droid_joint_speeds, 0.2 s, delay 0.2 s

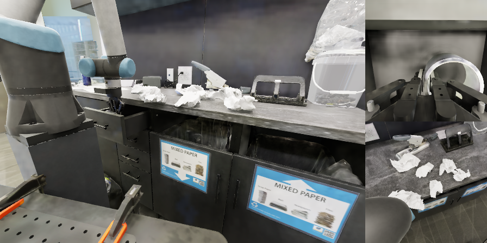R joints -166 -59 136 -168 -90 194, 361 228 -91, 0 0 -100, 0 100 0, 9. Camera -152 -470 150, 83 46 -32, 49 -87 2

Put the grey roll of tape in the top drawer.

[0.00, 0.14, -0.02, -0.12, 0.00, 0.00, 1.00]
